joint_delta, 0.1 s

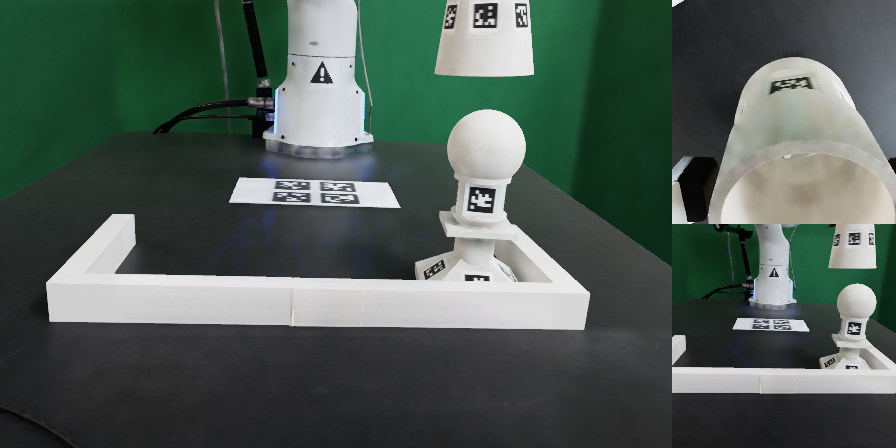R joints 42 0 -30 -133 3 135 82, 503 111 260, 2 5 -100, 47 88 5, 66. Camera 1092 -71 212, -95 9 -30, 8 100 5

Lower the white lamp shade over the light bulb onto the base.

R477599488675528391458459
